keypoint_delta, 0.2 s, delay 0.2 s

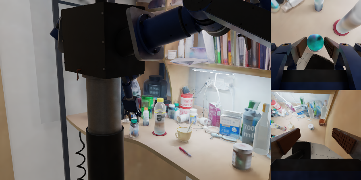R 432 43 814, 37 84 40, 66 6 -75, 75. L -7 504 1397, 15 89 44, 95 -1 -32, 44. Base. Camera 616, 0 22 98, 100 0 0

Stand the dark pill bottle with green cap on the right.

R500500500 L503494498486498507516498497 B500500500
